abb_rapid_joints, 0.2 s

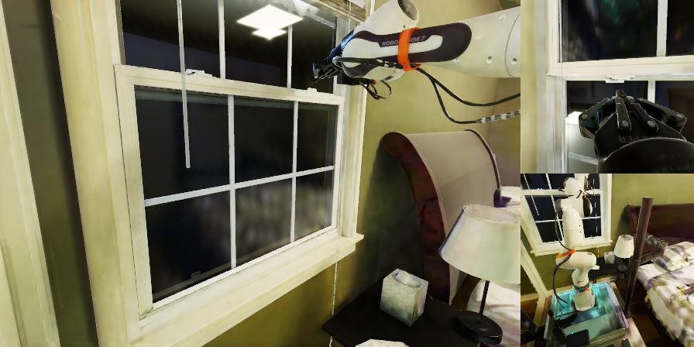R joints -18 15 3 -70 1 157 -2, 792 -208 839, 92 -22 -32, 23 97 -1, 0. Camera 218 551 684, 74 -65 -20, -66 -75 1
MoveAbsJ [-17.9,14.6,3.4,-69.9,0.9,156.9,-2.4], vmax, fine, tool0;
g_MoveTo 0.0;

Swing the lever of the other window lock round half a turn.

MoveAbsJ [-19.0,17.0,3.4,-66.6,1.8,156.6,-3.0], vmax, fine, tool0;
